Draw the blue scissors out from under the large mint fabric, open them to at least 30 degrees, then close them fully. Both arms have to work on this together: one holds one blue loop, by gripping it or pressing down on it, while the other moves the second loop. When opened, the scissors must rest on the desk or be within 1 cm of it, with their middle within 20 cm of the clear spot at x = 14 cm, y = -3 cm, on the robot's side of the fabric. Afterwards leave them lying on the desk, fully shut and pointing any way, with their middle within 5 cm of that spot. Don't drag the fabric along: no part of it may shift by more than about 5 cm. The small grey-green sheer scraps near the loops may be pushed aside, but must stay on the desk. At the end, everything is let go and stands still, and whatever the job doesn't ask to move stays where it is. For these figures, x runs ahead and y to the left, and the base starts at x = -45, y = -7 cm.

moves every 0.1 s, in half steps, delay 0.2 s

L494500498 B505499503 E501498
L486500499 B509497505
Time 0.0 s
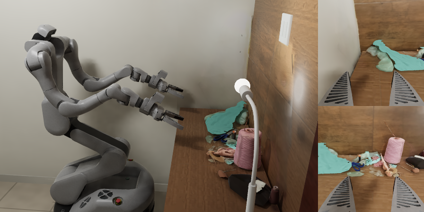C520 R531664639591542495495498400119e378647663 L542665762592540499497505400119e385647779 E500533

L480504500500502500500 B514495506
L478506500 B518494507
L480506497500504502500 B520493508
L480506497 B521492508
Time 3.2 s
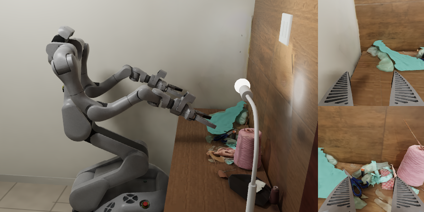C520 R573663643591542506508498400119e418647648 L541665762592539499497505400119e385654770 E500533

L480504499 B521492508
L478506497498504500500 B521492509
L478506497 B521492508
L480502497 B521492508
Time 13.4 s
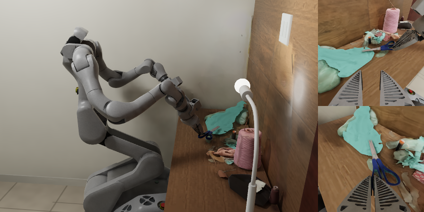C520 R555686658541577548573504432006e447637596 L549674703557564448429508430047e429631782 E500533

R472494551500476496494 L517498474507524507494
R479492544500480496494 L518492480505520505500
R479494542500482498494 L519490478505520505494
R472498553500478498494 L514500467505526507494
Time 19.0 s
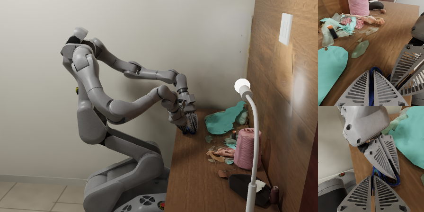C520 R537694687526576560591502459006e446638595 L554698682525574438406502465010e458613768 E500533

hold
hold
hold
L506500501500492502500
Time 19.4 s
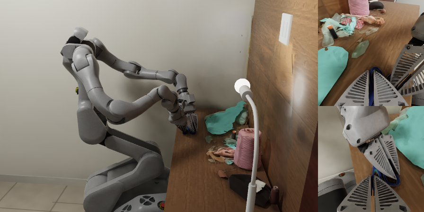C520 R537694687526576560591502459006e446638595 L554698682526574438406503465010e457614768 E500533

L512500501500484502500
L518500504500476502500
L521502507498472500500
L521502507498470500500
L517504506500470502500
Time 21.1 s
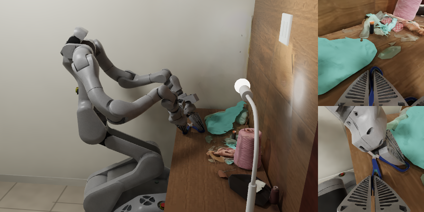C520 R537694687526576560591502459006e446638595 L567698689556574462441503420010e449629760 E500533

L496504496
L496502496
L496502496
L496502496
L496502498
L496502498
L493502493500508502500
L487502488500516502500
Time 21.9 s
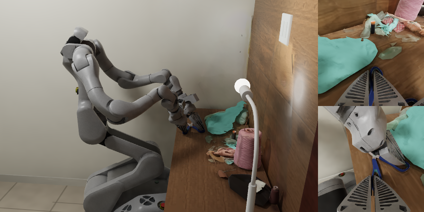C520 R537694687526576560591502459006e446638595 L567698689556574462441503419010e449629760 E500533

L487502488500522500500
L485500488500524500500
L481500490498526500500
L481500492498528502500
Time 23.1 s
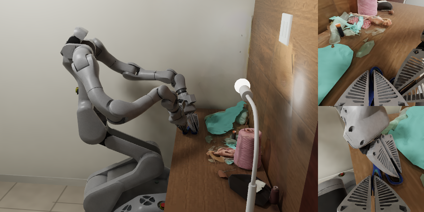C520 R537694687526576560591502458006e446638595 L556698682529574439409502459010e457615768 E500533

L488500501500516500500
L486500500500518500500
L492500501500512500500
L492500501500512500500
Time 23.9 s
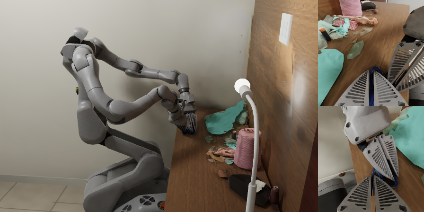C520 R537694687525576560591502459006e446638595 L552698682518574435403503476010e460610766 E500533

L494500497
L494500499
L494500499
L494500499
L494500499
L494500497
R502500498500500498514 L494500497500502500514
R502500498500500498508 L494500499500502500508
R502500498502500500506 L496502500
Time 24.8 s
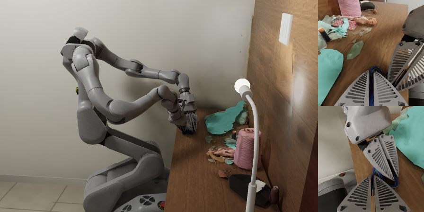C520 R537694687525576560591502459007e446638595 L552698681518574435403502477014e461610765 E500533

hold
hold
hold
R500484500 L502488504
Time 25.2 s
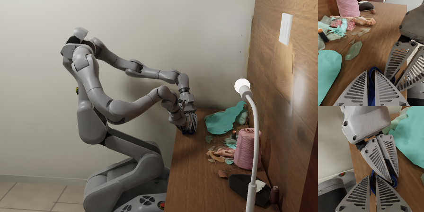C520 R537694686525576560591502459014e446638595 L551698681517574434403502477018e460610766 E500533

R498468498 L499474506
R493452491502500498505 L499454506
R491442487504500496505 L501440506
R486446478506500497512 L503436506500500500510
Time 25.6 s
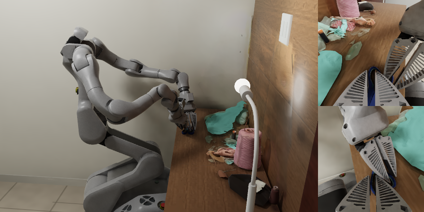C520 R537686686527574562591501459015e445637592 L551693682517574435403502477018e460608768 E500533

R481450474510500497510 L503436508500500500510e505464523
R477456473510498497515 L503436506500498500515e505462523
R479460475510498497511 L509438513502498498510
R483480488506498499506 L507462507500498498506
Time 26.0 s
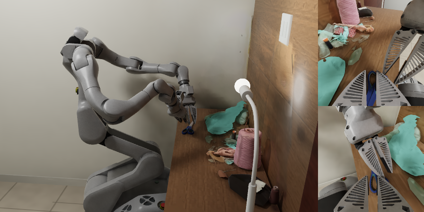C520 R535674680530569567591501459031e442635587 L550682683517574435403502477031e460604772 E500533

R488500497 L504484502
R492502503 L502494500
R496500504 L502496498
R496500504 L502496498
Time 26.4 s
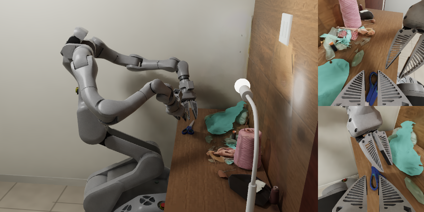C520 R534673679530567568591501459033e439635584 L551679684517574435403503477034e460602773 E500533

R498500504 L502496498
hold
hold
hold
hold
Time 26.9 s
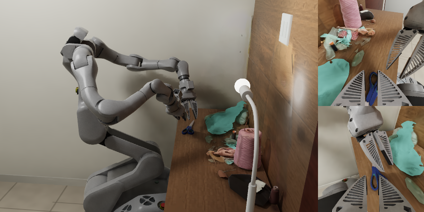C520 R534673679529567568591501459033e439635584 L551678684517574435403502477034e460602773 E500533

hold
hold
hold
hold
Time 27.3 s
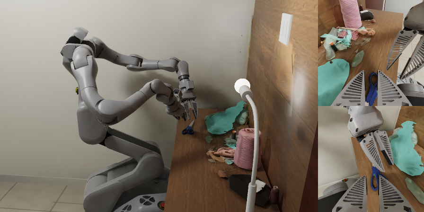C520 R534673679529567568591501459033e439635584 L551678684517574435403502477034e460602773 E500533

hold
hold
hold
hold
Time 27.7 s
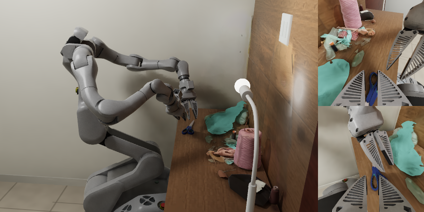C520 R534673679529567568591501459033e439635584 L551678684517574435403502477034e460602773 E500533

hold
hold
hold
hold
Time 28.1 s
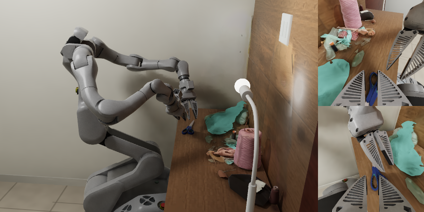C520 R534673679529567568591501459033e439635584 L551678684517574435403502477034e460602773 E500533

done
